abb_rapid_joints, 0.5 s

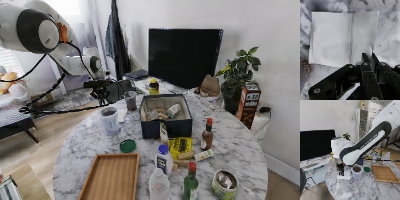R joints 21 46 14 -85 -15 130 -6, 602 378 116, -1 -2 -100, -72 70 0, 9. Camera 156 -426 575, 66 58 -48, 63 -77 -7
MoveAbsJ [20.6,46.2,14.3,-84.8,-15.1,129.9,-5.9], vmax, fine, tool0;
g_MoveTo 8.8;

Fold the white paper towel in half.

MoveAbsJ [20.6,46.8,14.3,-84.4,-15.1,130.0,-5.9], vmax, fine, tool0;
g_MoveTo 0.2;
